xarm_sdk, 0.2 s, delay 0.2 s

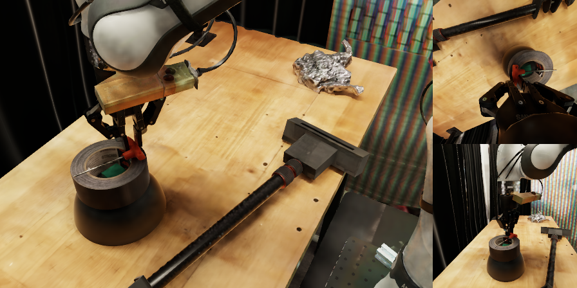R 513 112 140, 0 1 -100, 44 90 0, 15. Camera 77 490 639, 42 -61 -67, -83 -56 0
arm.set_servo_cartesian([513.3, 112.1, 139.6, 179.7, -0.1, 154.1])
arm.set_gripper_position(162)

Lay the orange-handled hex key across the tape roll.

arm.set_servo_cartesian([510.6, 112.9, 141.6, 179.6, -0.2, 154.1])
arm.set_gripper_position(1)
